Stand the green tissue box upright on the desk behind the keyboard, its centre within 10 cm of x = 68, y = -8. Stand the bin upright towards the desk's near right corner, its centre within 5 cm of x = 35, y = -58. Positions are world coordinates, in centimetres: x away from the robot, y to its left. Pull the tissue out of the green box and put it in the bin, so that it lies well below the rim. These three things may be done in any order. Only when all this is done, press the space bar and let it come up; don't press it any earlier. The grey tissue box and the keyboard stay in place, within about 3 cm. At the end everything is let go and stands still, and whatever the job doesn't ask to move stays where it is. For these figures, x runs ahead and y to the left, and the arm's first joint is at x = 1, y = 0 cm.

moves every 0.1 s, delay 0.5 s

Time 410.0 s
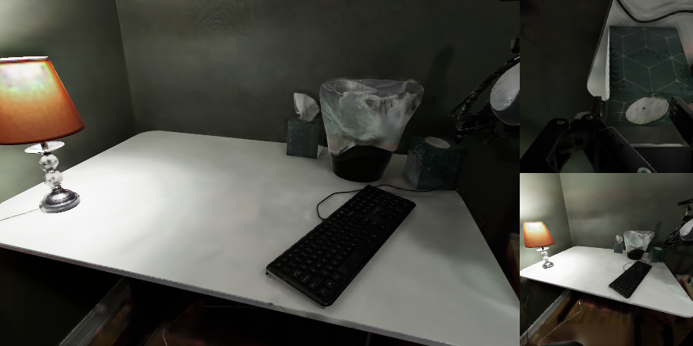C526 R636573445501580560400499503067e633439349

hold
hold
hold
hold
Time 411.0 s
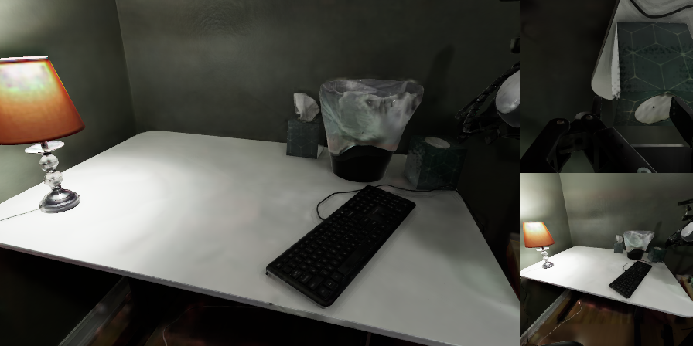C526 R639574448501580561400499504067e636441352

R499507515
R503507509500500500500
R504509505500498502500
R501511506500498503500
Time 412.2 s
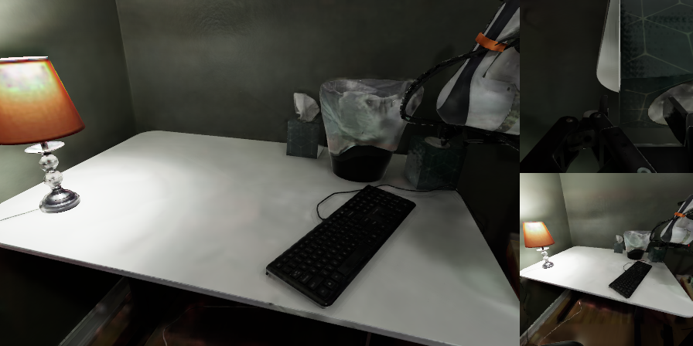C526 R639582467510578562401502513054e634451370

R500500501500500500460e495499500
R498499500500500500460
R499499499500500500460
R501499499500500500469
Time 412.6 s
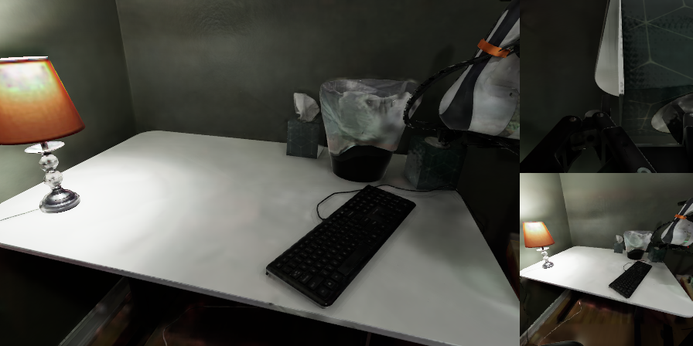C526 R639585468508578562401500512053e636453373

R500499499500500500479
R499500500500500500482
R499500500500500500482
R500500500500500500482
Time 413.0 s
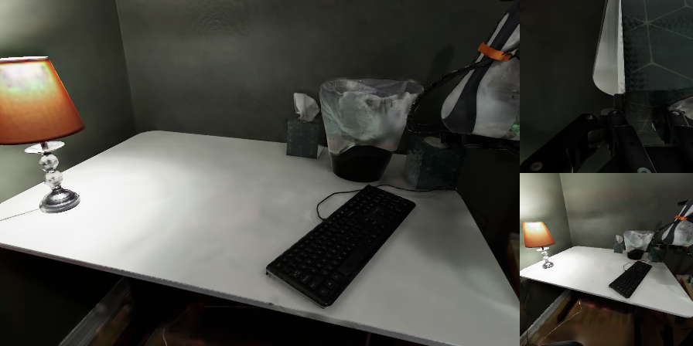C526 R639586468507578563401500511026e635453373

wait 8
R499492493
R498485486
R497484474499500501490
R496489467498500501490
R501488467498498500490
R504482470499496500490
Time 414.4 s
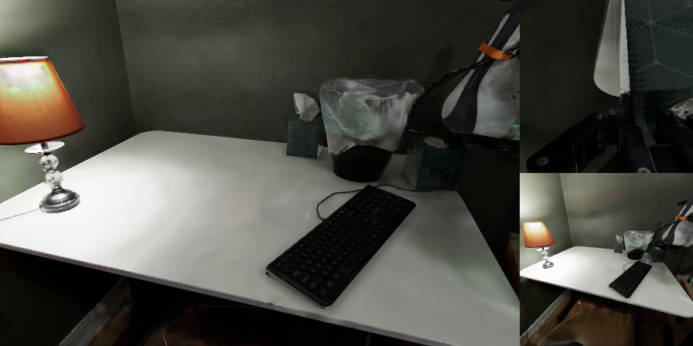C526 R639585468507578563401500511018e635452372

R504478472498494501490
R502479470498493501490
R488483475499491500490
R477488478500488500490
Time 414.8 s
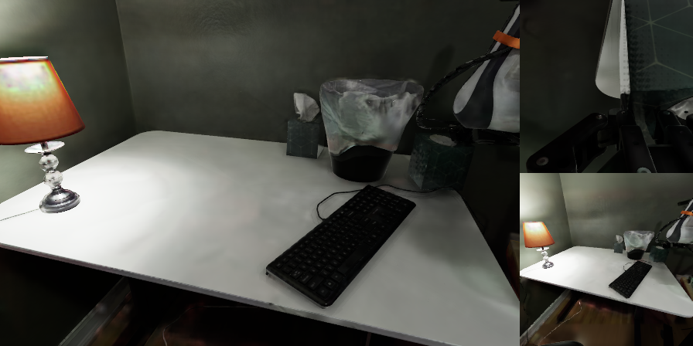C526 R638580457507579561401500511018e634446363

R468495485500488501490
R470496489500489501490
R468497491500489500490
R465497490501489501490
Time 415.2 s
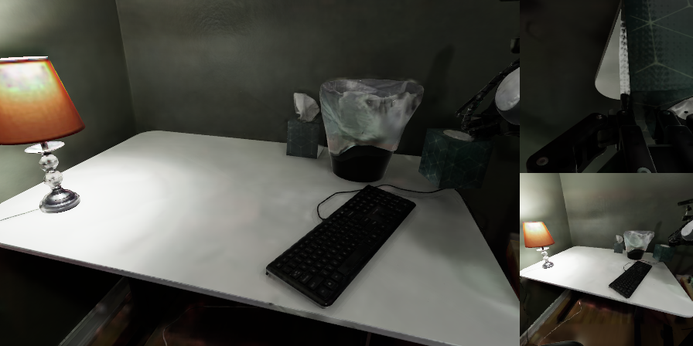C526 R639572446501580560400500502018e634439348

R467497489501489500490
R467497489501489500490
R467497490500489500490
R467496490500489501490
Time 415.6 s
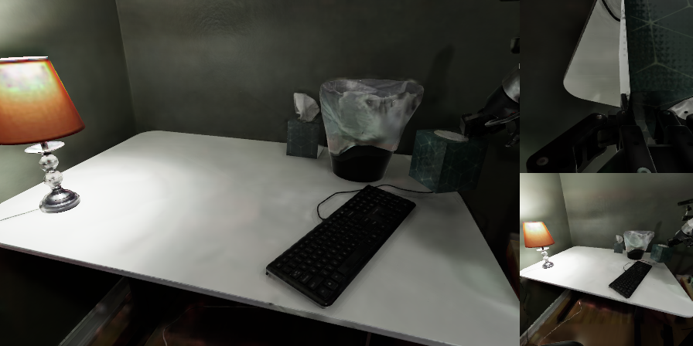C526 R627570439491580559401500485018e632437342

R468497490500489501490
R468497492501489501490
R466497492501489500490
R465498492501489500490
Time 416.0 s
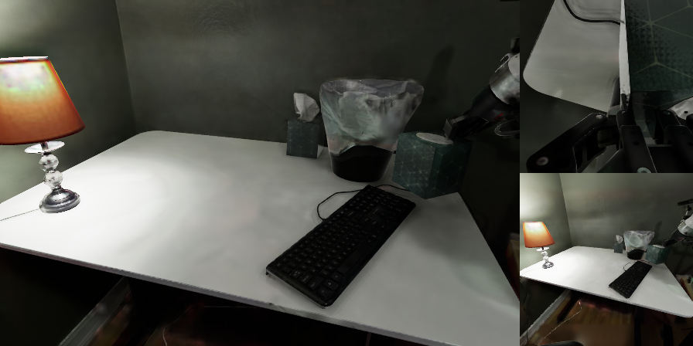C526 R613569434481580557405500469018e630436340

R465498494500489501490
R465498495500489501490
R465499496500489501490
R465499497500489500490
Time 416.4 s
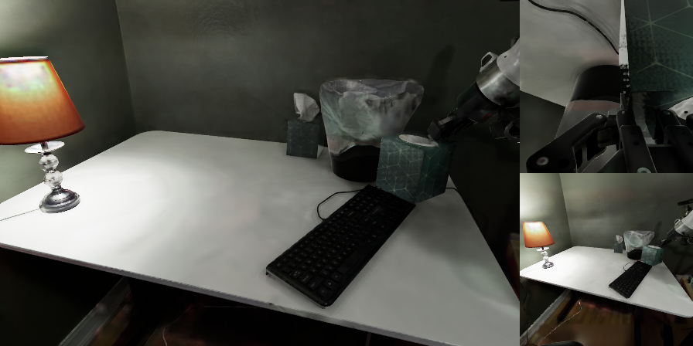C526 R599568430472580553412500453018e628436339

R464500497500493500490
R466499499500497501490
R464500498
R465501498501498500490
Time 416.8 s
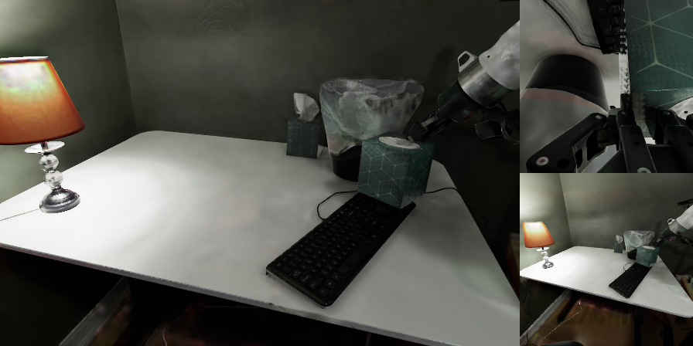C526 R585567426463579548420500439018e627436340

R465501502
R464501502500498501490
R464501503
R466502504
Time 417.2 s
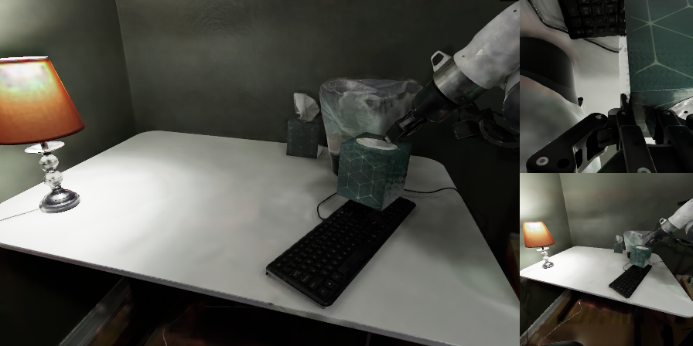C526 R571567425459579545426499433018e625437342

R464502503501499500490
R463501503
R465502506501498500490
R465503506
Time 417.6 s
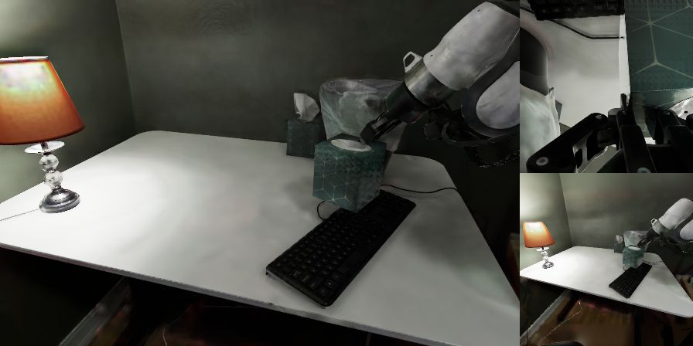C526 R556567424457579544428500431018e620438344

R465502506
R465501505500499500490
R464501504500498501490
R466503506
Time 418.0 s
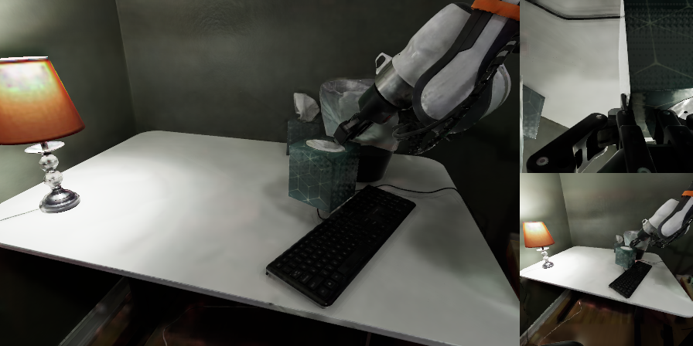C526 R542568425456579544429500430018e616440347

R466504506501499500490e475510504
R463502503
R464501503501498500490
R467502506
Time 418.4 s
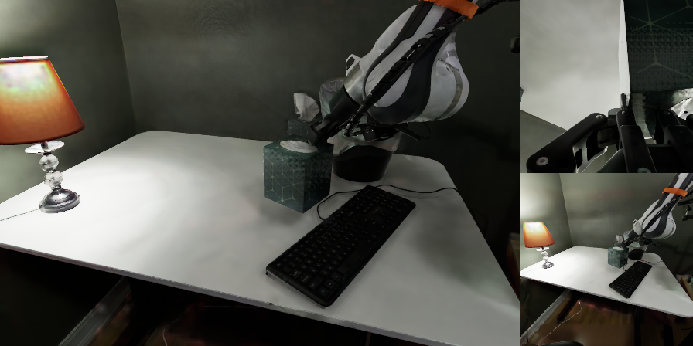C526 R527568426455578543430500428018e609443351

R470510507
R473515504500499500490
R484513502
R496513505
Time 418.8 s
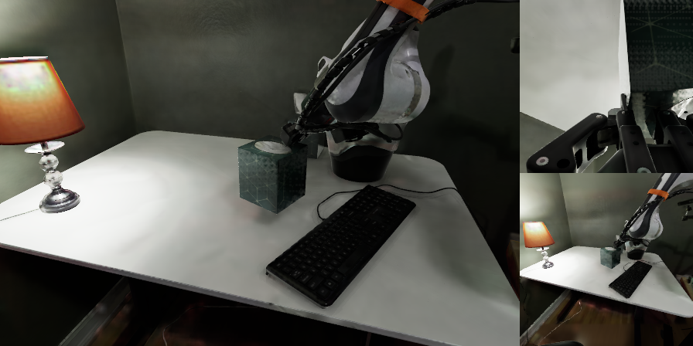C526 R513569426454578543432500427018e600447353

R498514502
R496518500
R496511501
R498506502
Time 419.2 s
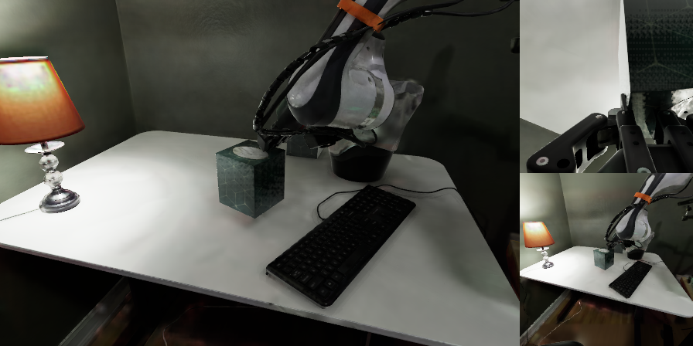C526 R501573427453578542433500426018e591452354

R499506501
R499509500
R498509501
R498507501
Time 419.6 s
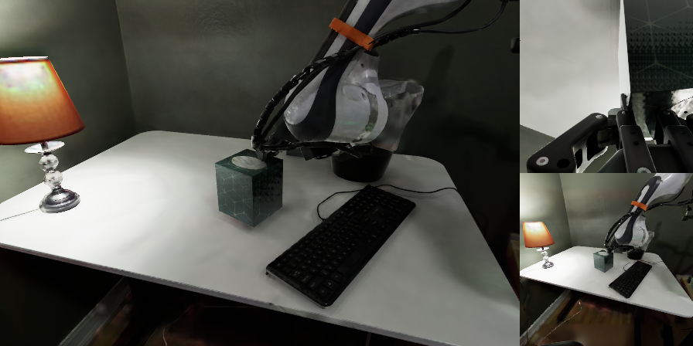C526 R501580428454578542433500425018e588455358

R498507501
R499507501
R498504501500500501531
R498501500500500501531
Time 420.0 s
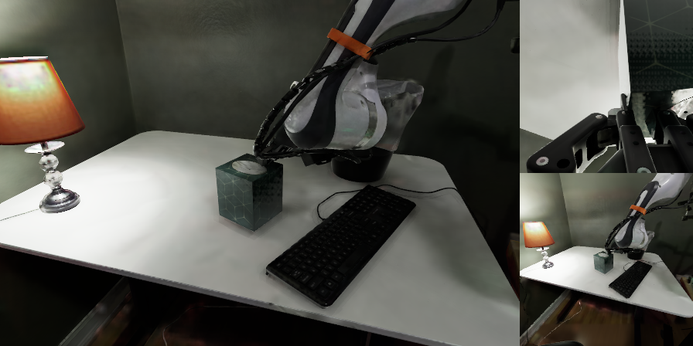C526 R501582428454578542433500425018e587457360

R499500501500500501530
R499501500500500500521
R499501500500500500512e497500497
hold
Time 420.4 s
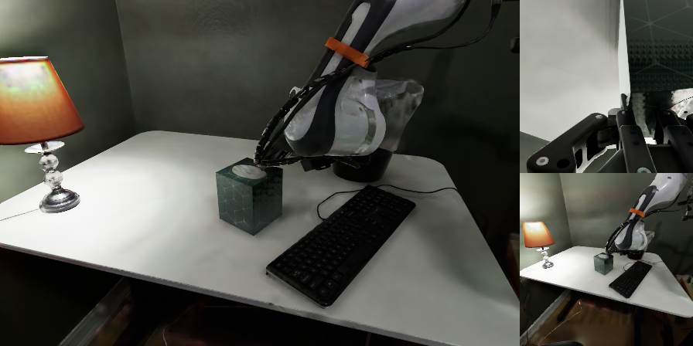C526 R501585428453578542433500425018e586459361

hold
hold
hold
hold
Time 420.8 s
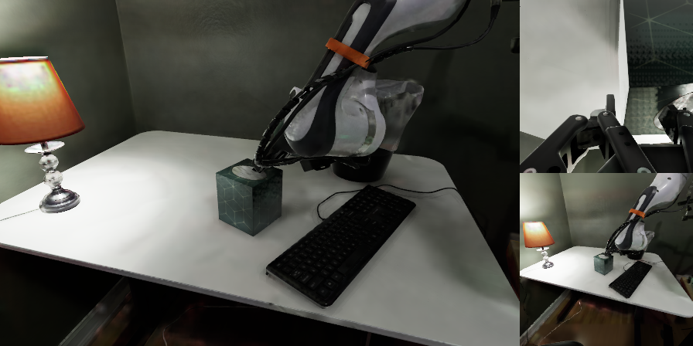C526 R500585428453578542433500426046e587459362

hold
hold
hold
hold
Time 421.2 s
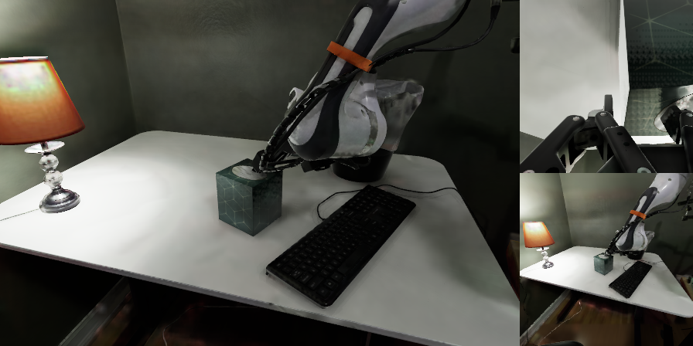C526 R501585429453578542433500426048e586459361

hold
hold
hold
R504480497498500497500
R507461495496500495500
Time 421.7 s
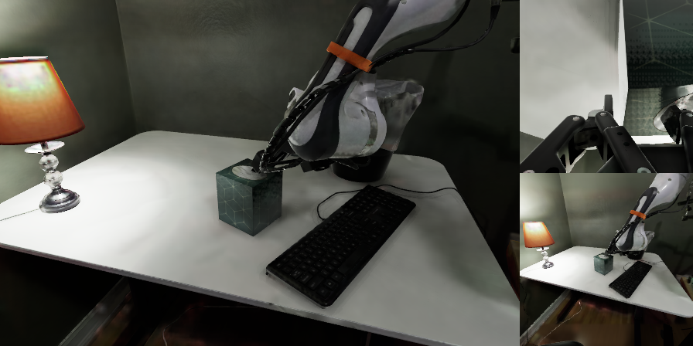C526 R500585428453578542433500426048e586459360

R514451502492501494505
R520460513491503494505
R527474527492504494510
R521473526492504495505
R519470521492503496509
R522470524492504495500
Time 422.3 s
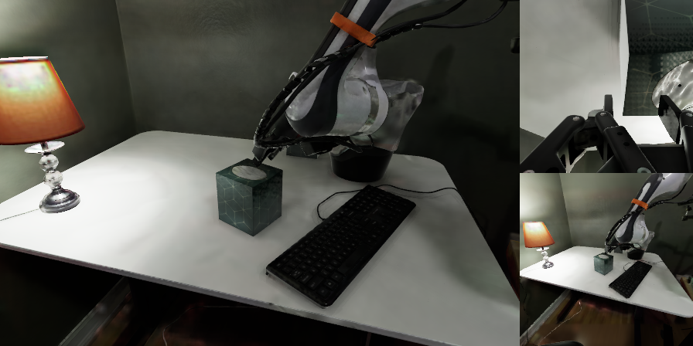C526 R502575428456581539433499426048e589453353

R521471524492504495508
R519471524492503495505
R520470524492503496508
R521470524492503496505
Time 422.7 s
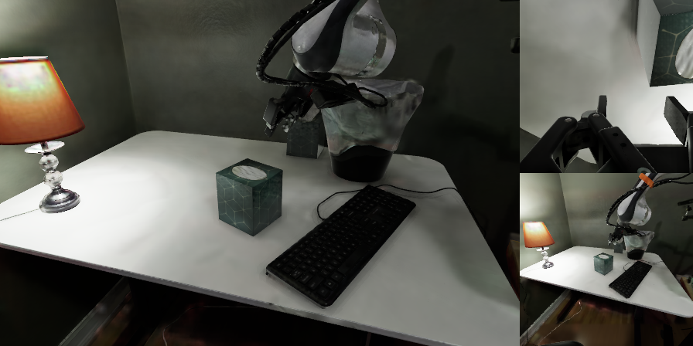C526 R511561437464588530429495430058e597445345

R520474523492503496500
R518478523492503496500
R518487524494506493500
R517491523495508491500
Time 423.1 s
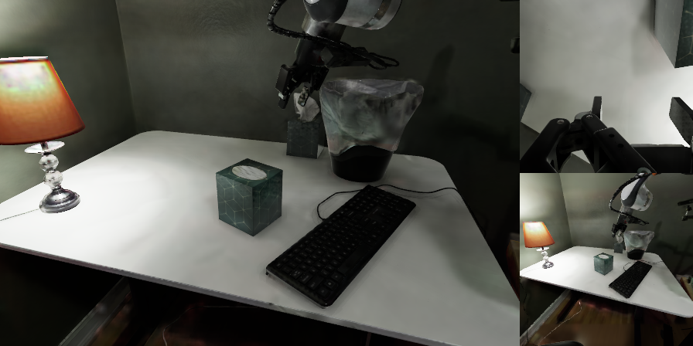C526 R520548447472593522425492435068e602443346

R516497522497511487500
R517499522498512486500
R516503522499512486500
R513504517499510489500
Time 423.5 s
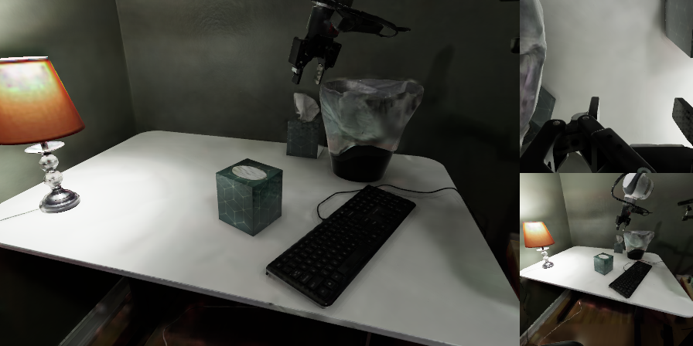C526 R530538457478597512420490441072e603444349

R511504514499508491500
R505502508499504496500
R503502507499503497500
R505502507499503496500
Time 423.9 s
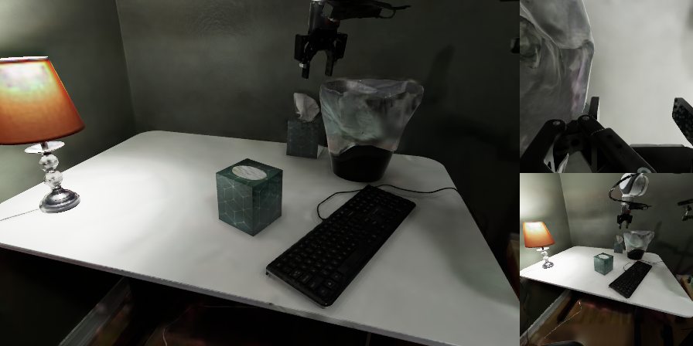C526 R538536465498599510411503455072e597449355

R505503508499503495500
R502503507500503496500
R503503506500503497500
R504502506499503497500
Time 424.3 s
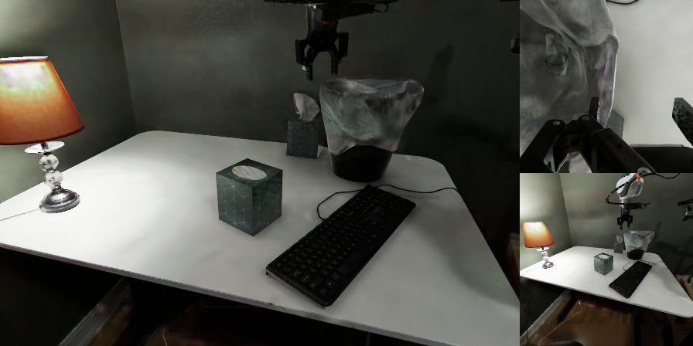C526 R542537470510599509407512464072e592454359

R504503506499503497500
R501502505
R499502502
hold
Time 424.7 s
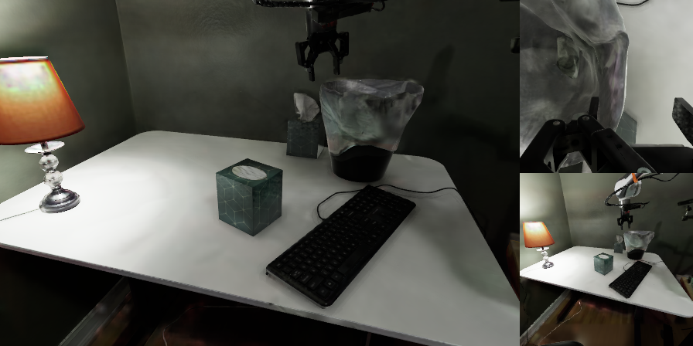C526 R545538473516598508407518469072e589458362

hold
hold
hold
hold
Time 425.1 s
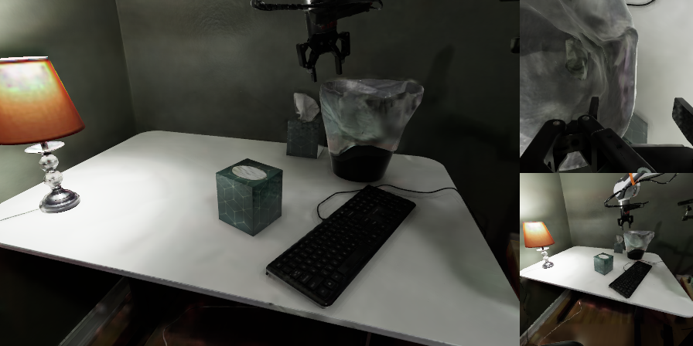C526 R546538475520598506406521473072e588460364

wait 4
R503513503
R506525506
R505522505
R503516502500500500484
R502512499499500500484
R504518500499500500487
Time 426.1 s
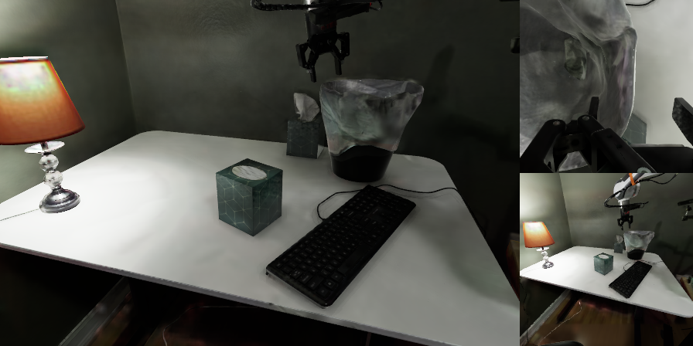C526 R546539475520598506406521472072e588460364

R502513502
R501507500501500500492
R501505499500500500492
R503509499500500500494
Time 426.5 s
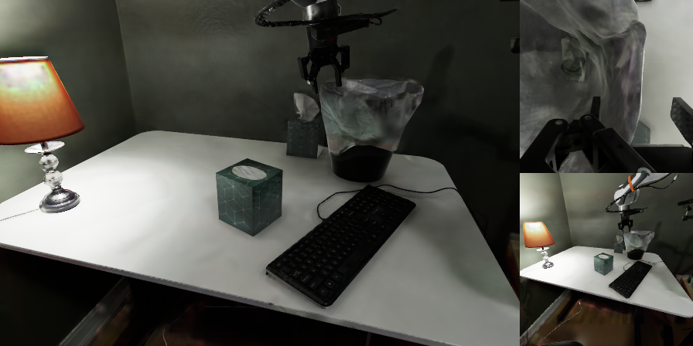C526 R548547476520598506406521472064e587462366

R503509500
R501507500
R501507500
R501507500
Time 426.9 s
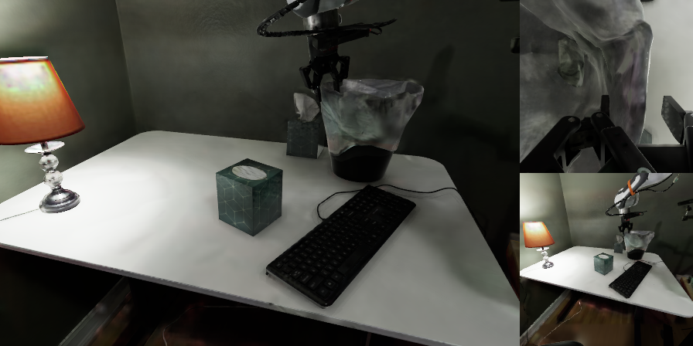C526 R549552477520598505406521472051e587463367

R501506500
R501502500500500500460
R500500500500500500460
R500500500500500500460
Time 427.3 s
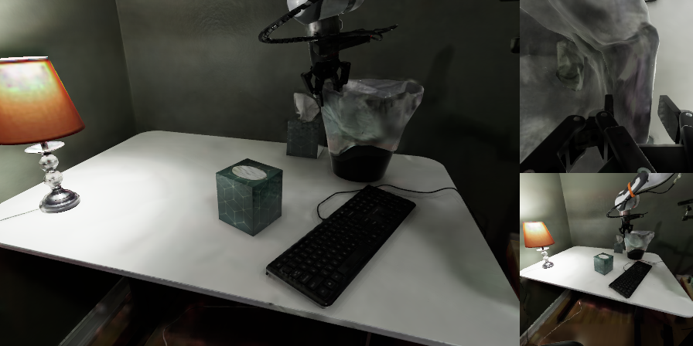C526 R550555477520598505406521472048e586463367

R500500500500500500465
R500500500500500500474
R500500500500500500484
R500500500500500500493
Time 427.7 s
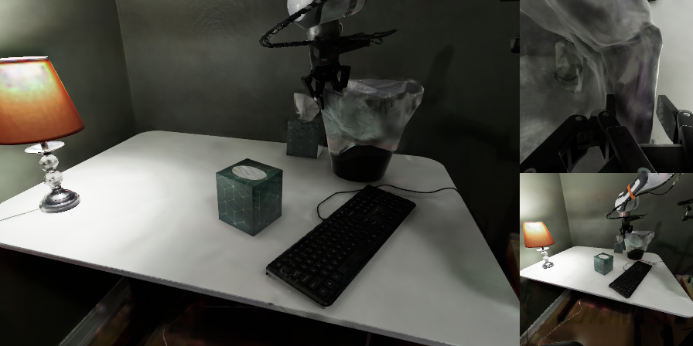C526 R550557477520598505406521472040e586464367

R500499500500500500493
R500499500500500500493
hold
hold
